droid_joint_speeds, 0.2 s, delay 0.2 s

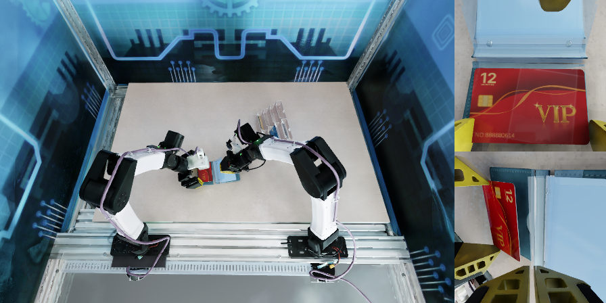R joints 36 113 66 -20 -39 35, 275 25 43, -12 70 -71, 11 -70 -71, 3. L joints -19 97 45 -18 31 56, 277 120 22, 9 -57 -81, -99 -15 0, 84. Camera -159 -6 953, 50 1 -87, 1 -100 -1

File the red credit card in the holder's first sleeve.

[-0.01, -0.01, -0.01, -0.03, -0.02, -0.08, 1.00, 0.00, 0.02, 0.02, 0.00, 0.00, 0.00, 0.21]
